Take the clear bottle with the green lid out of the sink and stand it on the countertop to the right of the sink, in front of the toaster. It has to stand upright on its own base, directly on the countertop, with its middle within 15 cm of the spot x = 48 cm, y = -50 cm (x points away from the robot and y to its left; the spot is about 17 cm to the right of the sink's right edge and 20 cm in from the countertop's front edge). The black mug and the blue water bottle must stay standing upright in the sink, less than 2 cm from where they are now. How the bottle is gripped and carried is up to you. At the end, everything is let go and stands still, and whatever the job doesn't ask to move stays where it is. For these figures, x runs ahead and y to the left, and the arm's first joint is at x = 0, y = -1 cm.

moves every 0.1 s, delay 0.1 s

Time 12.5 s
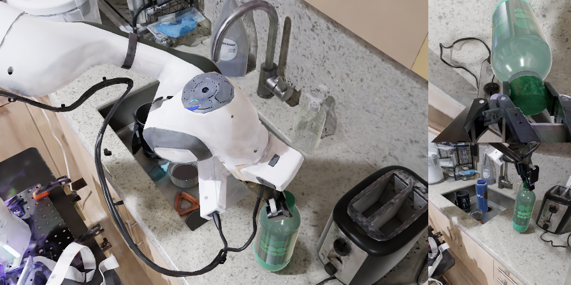C552 R536684355542591503493500600042e394603373

R498509495
R497510496
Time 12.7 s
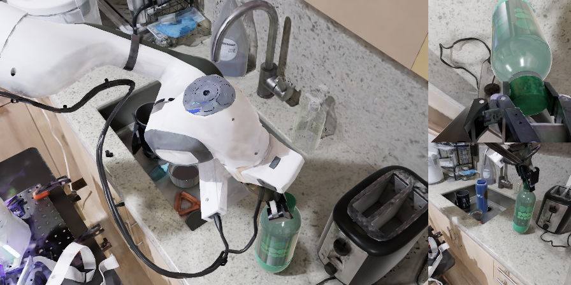C552 R537685354542591503493500600042e394603373

R496511496
R496509496
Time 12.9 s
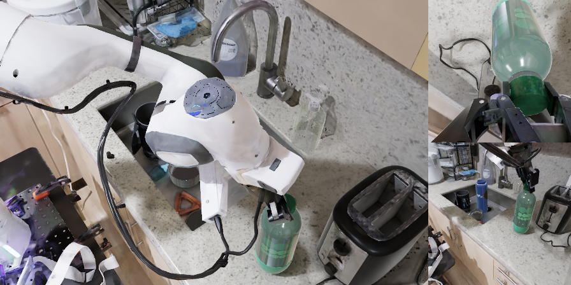C552 R537686354542591503493500600042e395603374

R496506496
R496503496
